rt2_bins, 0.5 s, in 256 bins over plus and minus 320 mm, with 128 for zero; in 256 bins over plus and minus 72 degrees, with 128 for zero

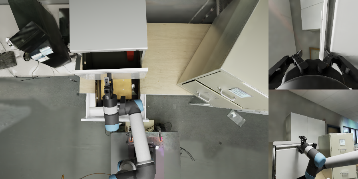R 592 215 672, 91 2 41, 41 1 -91, 85. Camera 473 91 1502, 6 0 -100, -1 -100 0

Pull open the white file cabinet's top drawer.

0 101 127 128 128 128 128 0
